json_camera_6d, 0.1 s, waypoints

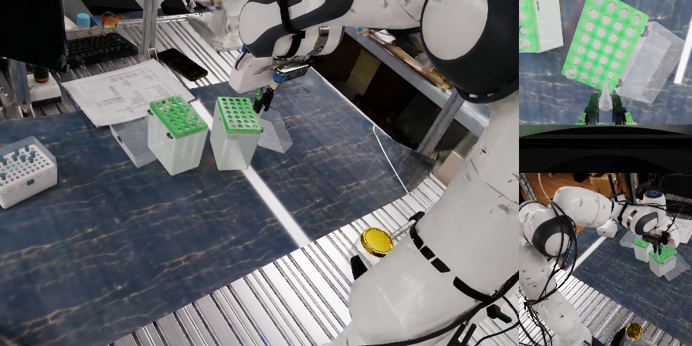R 4 -148 982, -23 68 70, 76 -33 57, 14. Camera 774, 23 -69 -69
{"arm": {"position": [0.004, -0.148, 0.982], "rotation": [-0.613, -0.660, 0.435, 0.756, -0.330, 0.566], "gripper": 0.014}}

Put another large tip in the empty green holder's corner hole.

{"arm": {"position": [-0.003, -0.130, 1.005], "rotation": [-0.619, -0.646, 0.446, 0.752, -0.324, 0.574], "gripper": 0.008}}
